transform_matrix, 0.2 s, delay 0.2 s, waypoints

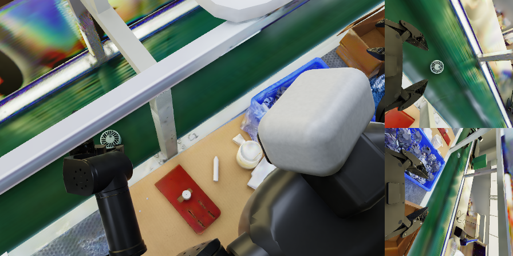R 269 -557 230, 73 38 -57, 47 -88 1, 92. L 511 244 72, 43 -29 -85, -57 -82 -1, 92. Camera 40 251 1127, 31 -23 -92, -59 -81 0
right matrix: 0.493 0.473 0.730 0.269 0.278 -0.881 0.383 -0.557 0.824 0.014 -0.566 0.230; gripper: 0.092
left matrix: 0.699 -0.569 0.433 0.511 -0.490 -0.822 -0.290 0.244 0.520 -0.009 -0.854 0.072; gripper: 0.092

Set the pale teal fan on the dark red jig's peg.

left matrix: 0.707 -0.572 0.417 0.528 -0.495 -0.821 -0.286 0.221 0.506 -0.005 -0.863 0.062
